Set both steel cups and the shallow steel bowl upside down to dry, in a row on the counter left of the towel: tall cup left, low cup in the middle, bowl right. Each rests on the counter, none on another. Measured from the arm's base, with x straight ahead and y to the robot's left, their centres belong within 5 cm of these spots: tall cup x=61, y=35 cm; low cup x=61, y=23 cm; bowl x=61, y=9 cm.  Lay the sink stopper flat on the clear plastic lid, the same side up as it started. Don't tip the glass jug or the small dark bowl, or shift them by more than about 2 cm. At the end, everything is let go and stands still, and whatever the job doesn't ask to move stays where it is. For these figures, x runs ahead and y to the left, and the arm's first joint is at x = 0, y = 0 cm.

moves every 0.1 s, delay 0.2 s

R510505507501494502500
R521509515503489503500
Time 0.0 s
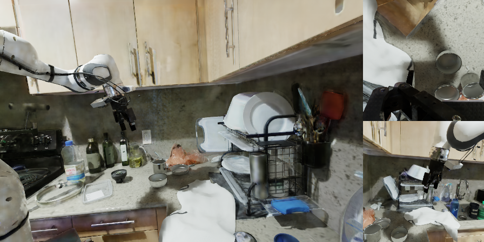C507 R433536458519598509429507570087e356471351

R529515522505484504500
R533519526506483504500
R530524528507484502460
R526527528509486500460
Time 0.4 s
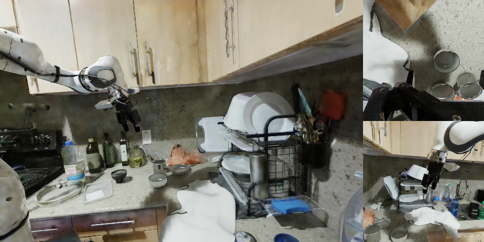C507 R438539461516598513423504563087e359470353

R521530527510487498460
R517534524512489497464
R515536521512490496473
R514537519512490496482
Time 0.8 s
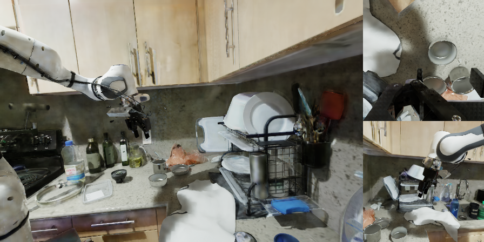C507 R447547468514596523415500553062e366469358

R514537518512490495492
R515536518513491495500
R516536518513491495500
R517537517512491495500
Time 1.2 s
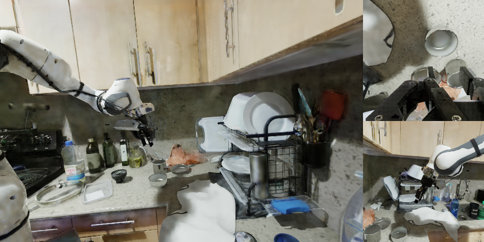C507 R451558475515592535411497545039e371469361

R518537517512491494500
R519537518511491494500
R519537518511492493500
R520537519511492492500
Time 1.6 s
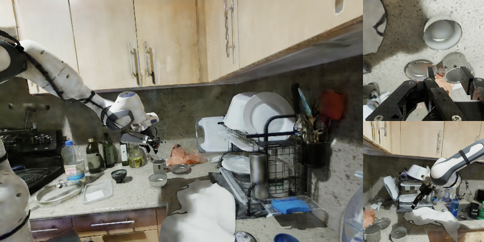C507 R455569480515586549407495537040e377469367

R522536520511492492500
R524535523511491492500
R527535524511491491500
R527535525511492491500
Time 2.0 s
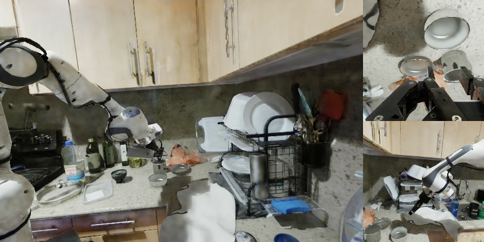C507 R458581484514579560405494530040e383471377

R522525521508493493500
R518522518510495494500
R513518515512496494500
R509517512513496494500
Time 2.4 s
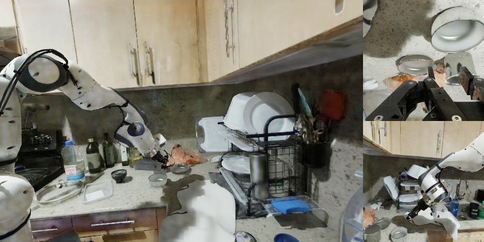C507 R463592489514572568403498523040e389475387

R507515508512497495500
R505512505511498495500
R504508504510499496500
R502506502508499496500
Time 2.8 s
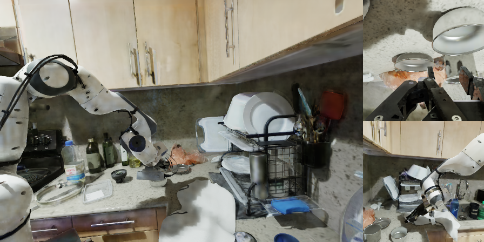C507 R463598491515563576402498521040e393478392

R500505500508499496500
R499505499507499496500
R499506498507499497500
R500504497506499497500
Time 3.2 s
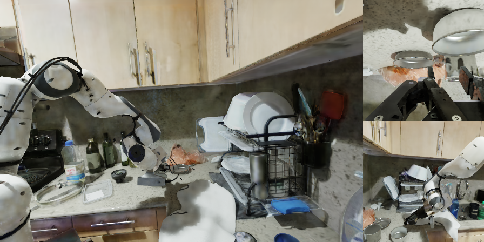C507 R463601493516557581402498520040e395479394

R501502497505500497500
R502499497503500497500
R502498497502500498500
R502497498
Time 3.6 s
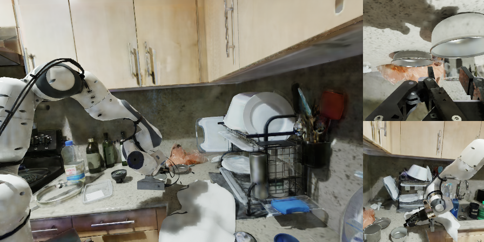C507 R462603493516553583402499520040e396480394

R502496498
R502497497
R501498497
R500498498
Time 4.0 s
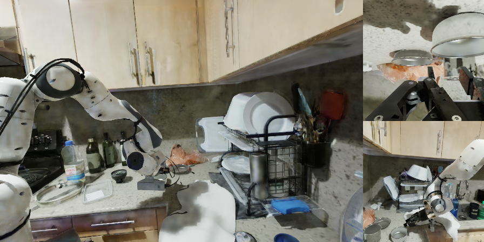C507 R463603493516553584402499520040e396480394

R499498499
R499497500
R499497500
R499497500
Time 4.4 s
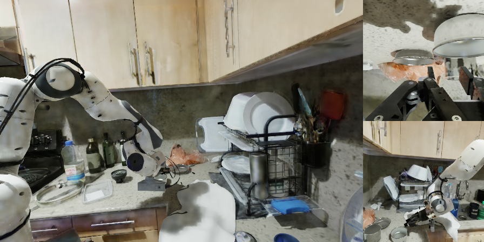C507 R463603492517552584402500520040e396480394

R499498500
R499499500
R499500500
R499500500
hold
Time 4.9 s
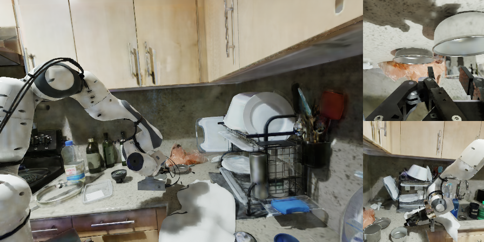C507 R463602492517552584402500520040e396480394

R503507509502500500500
R507514517504500499500
R511522524505500499500
R515530529505500498500
R516534527503500499500
R516535524
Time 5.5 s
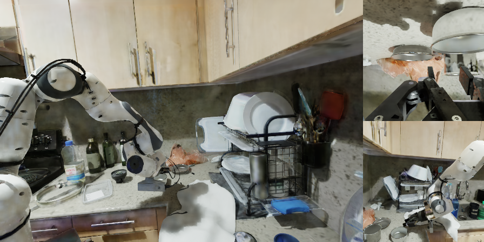C507 R463603495517547586402499520040e397481396

R514532518e509525533
R512527515e504522530
R510520511
R507514510
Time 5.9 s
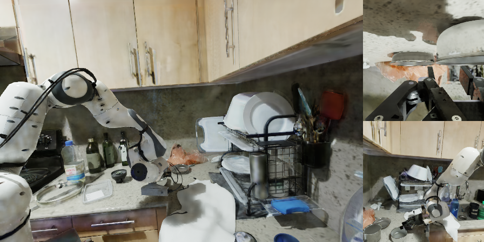C507 R465610500517545588402499520040e401486402

R506510509
R506508508
R506508507500500500460
R504508506500500500460
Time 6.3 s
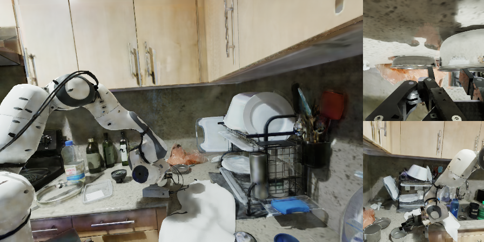C507 R466612501517545588402500519040e400488405

R503507504500500500462
R501505502499500501471
R500502501500500501481
R500499500500500501490
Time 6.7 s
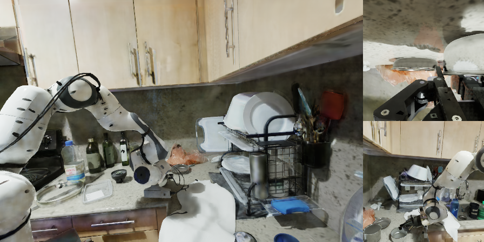C507 R467614502517545587402501519015e401490407

R499499499500500501493
R499499499500500501493
R497488496500500500493
R495478494
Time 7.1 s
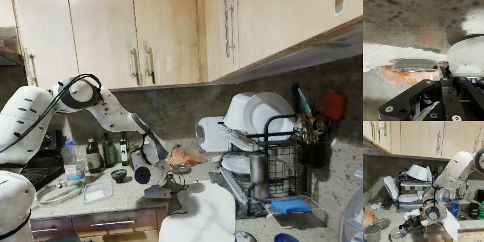C507 R467614503517545587402500519006e401491408

R495465493501499500493e483480482
R493453492503498499493e480475476
R491460491502498500493
R489471491
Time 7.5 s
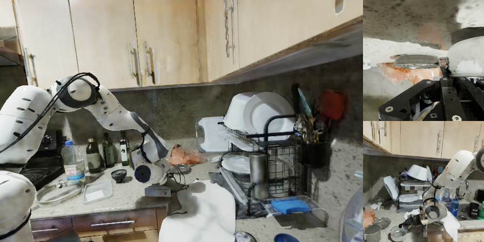C507 R469609503518544588402501520006e399489406

R489484490
R491492490
R491495491
R493494494
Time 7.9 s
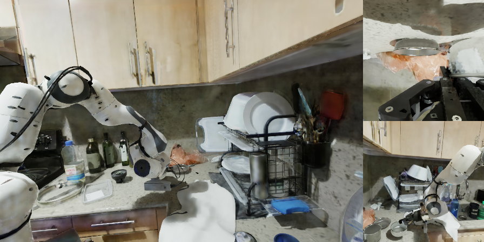C507 R468604503517542589402500519006e397486404

R496494496
R498495498
R500497499
R501500500
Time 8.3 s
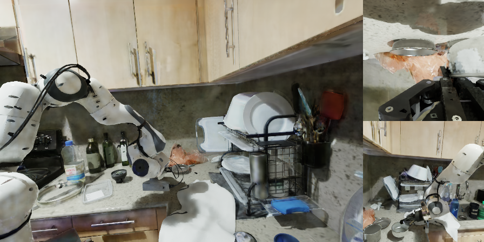C507 R466603501516543589402500518006e396484402

R501502501
R502502501
R502502501
R502502501
R502502501
R502502501
R502502501
R501502501
R501502502504510520493
R501502502507519540493
R501502502510526555493
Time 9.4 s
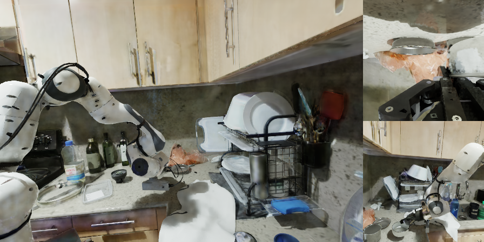C507 R465602500516543589402497519006e396484401

R502501502511530561493
R503499502512531564493
R503498502512532565493
R502498502512532566493
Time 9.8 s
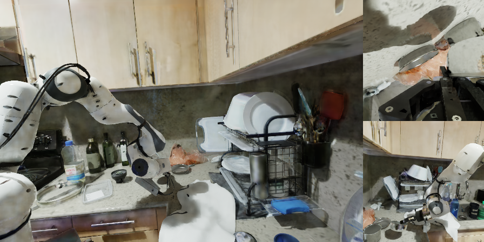C507 R465603500516543589425447539006e397484400

R502498502512532566493
R501497502513532567493
R501497502513532567493
R501497502513533567493
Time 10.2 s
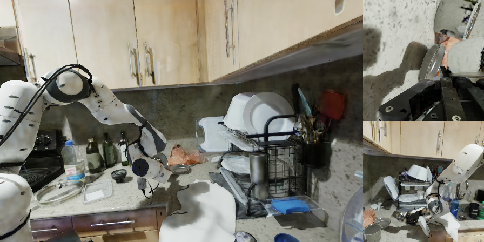C507 R466603500516543589501410544006e400484399

R501497502512533567493
R500497502512532567493
R500496502513532568493
R487497507513524554493
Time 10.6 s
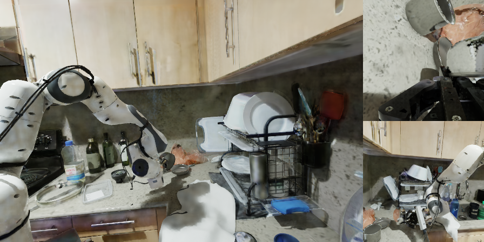C507 R466603500516543589563426525006e401484398

R474497511513516541493
R461498514513510530493
R453498515514507526493
R452499513515506524493
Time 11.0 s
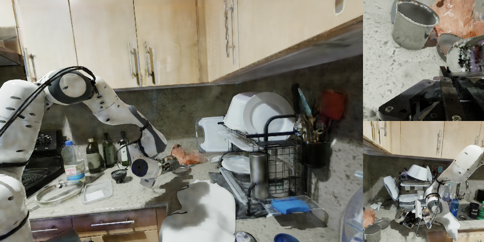C507 R462603502514542590595468500006e402484397

R454498512515505523493
R455499511515505523493
R457501511515505523493
R457503511514504523493
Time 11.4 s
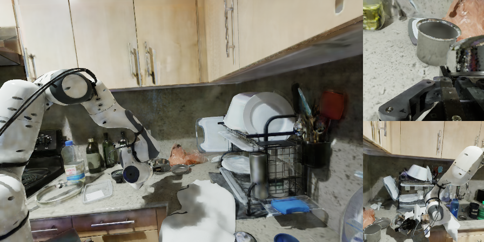C507 R447604507509534594599491493006e402484398

R458504512514504524493
R460505512514504524493
R461505512514504523493
R472510509511504518493
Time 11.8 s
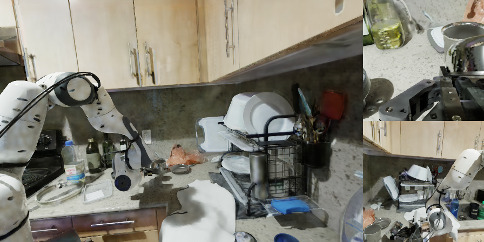C507 R433605511504525597599515492006e402486400

R482515506509504513493
R495515503506504508493
R502513501505504505493
R506507502504504504493
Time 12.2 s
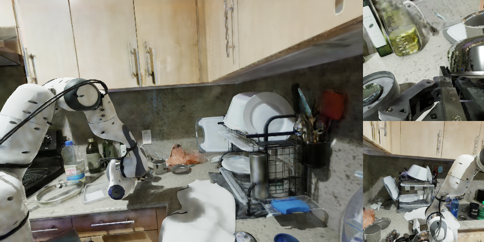C507 R422610514501518598595532494006e404489404

R507502503504504502493
R506502502503504502521
R505501502502504502521
R505501502502504502521
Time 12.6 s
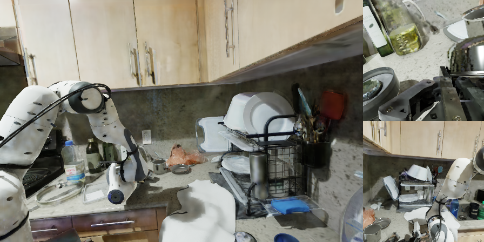C507 R422612514501516599594534494006e406492405

R505500503502504502513e510505499
R505503494499502499500e506500495
R505506486495501497500
R505509478491499494500
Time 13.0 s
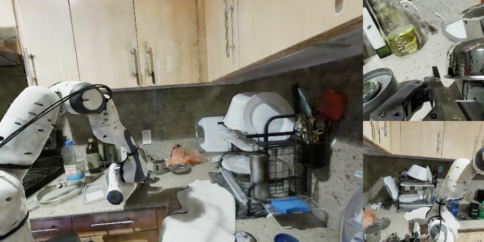C507 R422612514502516599593536492028e407492405

R500510472488498493500
R498508469486497492500
R497504466486496491500
R497502465486495491500
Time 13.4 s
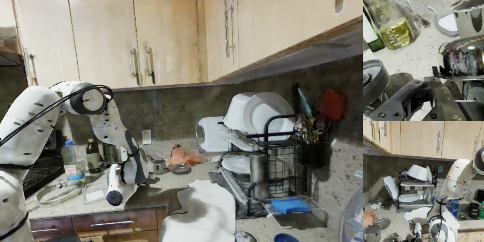C507 R425616510504522597593534488028e408492404

R498501464486495491500
R497498471489496492500
R497497473490496493500
R496498474491496493500
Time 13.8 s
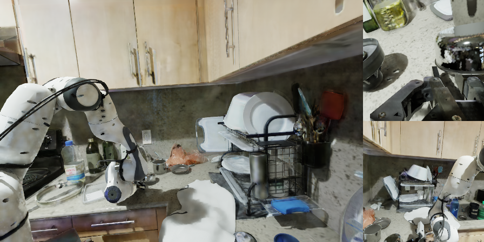C507 R425620502504534594595528486028e406489401

R497498475491496493500
R497497479493497494500
R496497480493497495500
R496497480493497496500
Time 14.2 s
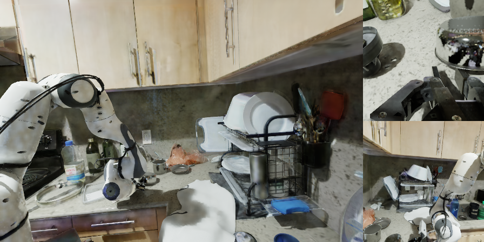C507 R425620498504540592596523485028e404486399

R496496480493497496500
R495496479493497497500
R495496479493497497500
R495496480494497497500
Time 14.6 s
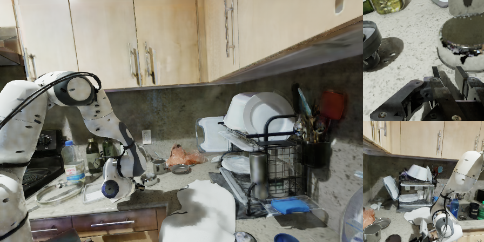C507 R425620495505544590597521485028e402484398

R496496483495497498500
R496496486496497498500
R496495489497498498500
R496495490497498499500
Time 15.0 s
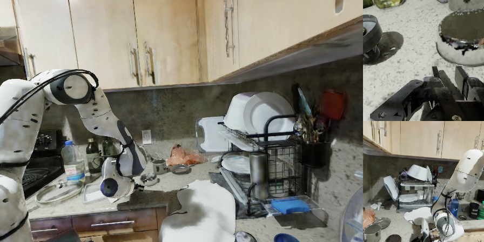C507 R425621492504546589597520485028e401483397

R496495490497498499500
R496495490497498499500
R496495492
R497495495
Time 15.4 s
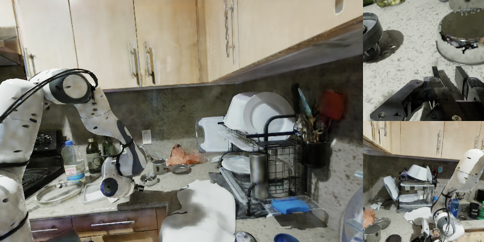C507 R425621491504547588597519486028e400483396

R498496498
hold
hold
R501502501
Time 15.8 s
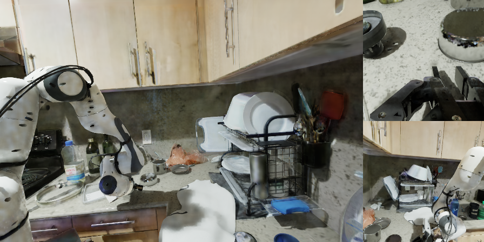C507 R424619490503549587597518486028e398481395

R501502501
R501502501
R500502501
R500502501
R501502501
R500502501
R501502501
R501488498
R501474495
R504461498501496499500
R507450500502492497500
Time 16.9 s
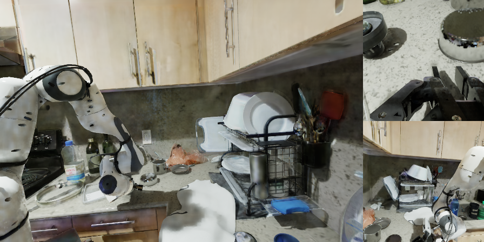C507 R424618489503549587597519487028e397480394

R511447505502487496500
R514450508502485496500
R520460515503484496540
R525471521503484497540
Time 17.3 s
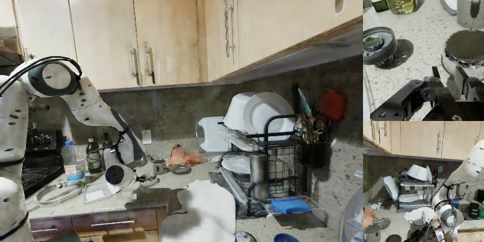C507 R425607491494547588598517497028e394477389

R529484528504483498540
R531494534505482499540
R533503538506481499540
R535508541506481500531
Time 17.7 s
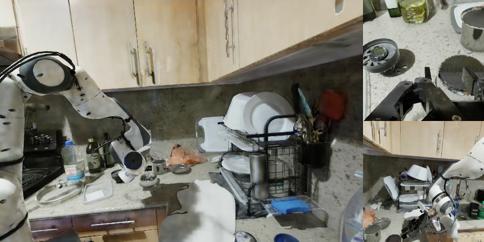C507 R433596496479547586598512518056e396477387

R536510543506481500522
R537510544506481500514
R537509544506481500505
R537508544507481501500
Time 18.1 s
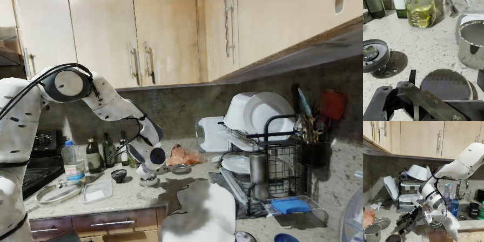C507 R441597505465545582593509535085e405484393

R537507544507481501500
R538507543507480501500
R528506532505486501500
R526506530505487501500
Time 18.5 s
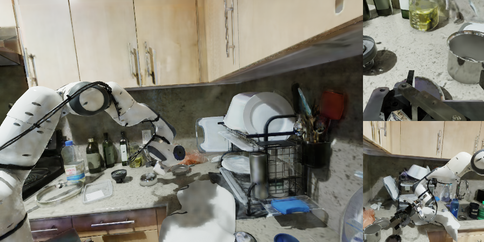C507 R450598515451542576585506552087e416495401

R523505527505487501500
R522503526505487501500
R518502521504490502500
R516503518503491502500
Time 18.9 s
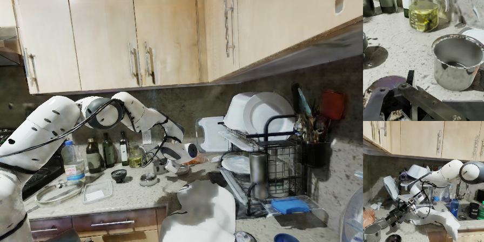C507 R458600523442541570578503563087e423507406

R513503516503491502500
R512502514503492501500
R511501513503493501500
R510502511503493501500
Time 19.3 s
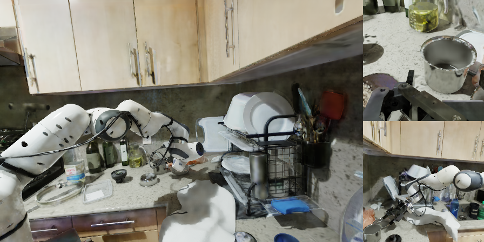C507 R462600527437540566573502568087e427517410

R509501510503493501500
R508502509503493501500
R508502509503494501500
R505502507502495502500
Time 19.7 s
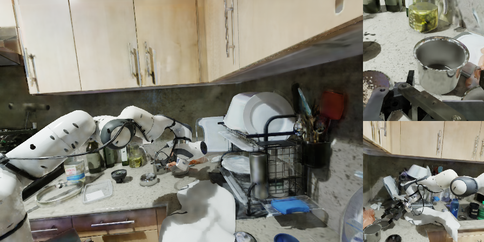C507 R465600530434540564569501572087e429525412

R503502504502496502500
R501501502502497501500
R500500501501497501500
hold
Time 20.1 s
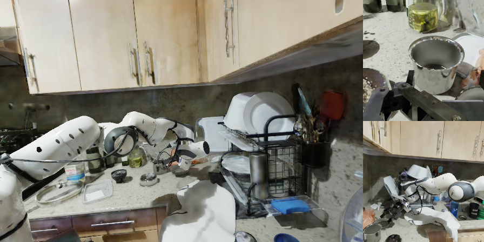C507 R466601532432539562568500574087e431532413

hold
hold
hold
hold
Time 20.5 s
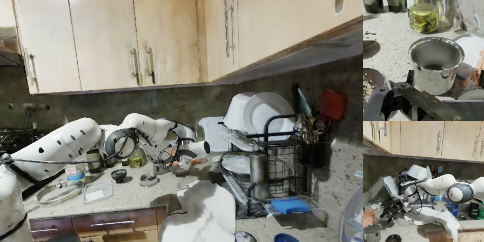C507 R466600532431538561566500575087e431534413

hold
hold
hold
hold
